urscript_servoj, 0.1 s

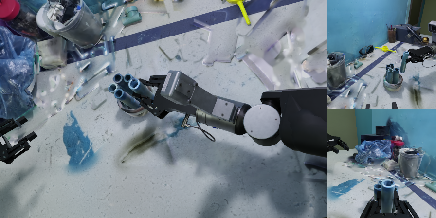R joints 55 58 -112 -101 51 -39 -3, 370 -26 124, 48 87 -8, 88 -48 0, 23. L joints -21 99 73 -114 -62 -32 -24, 322 240 161, 53 -76 -36, -82 -57 0, 43. Camera 126 -244 685, 31 28 -91, -10 -94 -33
servoj([0.9570, 1.0036, -1.9579, -1.7640, 0.8977, -0.6826, -0.0544]) # right
rq_move(172) # right
servoj([-0.3590, 1.7355, 1.2683, -1.9857, -1.0737, -0.5612, -0.4163]) # left
rq_move(98) # left

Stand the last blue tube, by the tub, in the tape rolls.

servoj([0.9424, 0.9575, -1.9460, -1.7405, 0.8928, -0.6864, -0.0910]) # right
rq_move(255) # right
rq_move(97) # left
